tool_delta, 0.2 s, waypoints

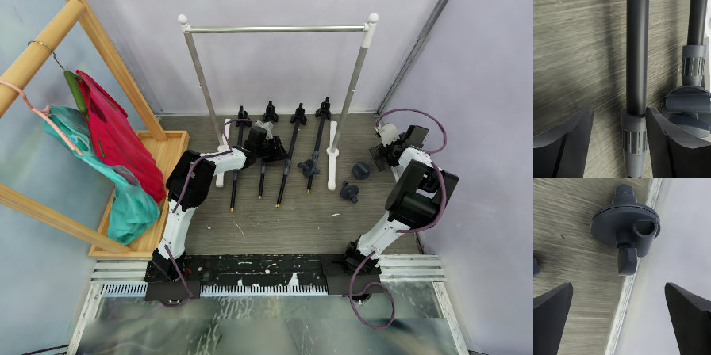R 496 765 518, 15 75 65, 87 -42 28, 86. L 57 804 560, 64 56 52, 74 -62 -25, 49. Camera 849, -1 87 49, 100 1 0

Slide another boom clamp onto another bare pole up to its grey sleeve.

R501502513501503498501 L511509503496503496499
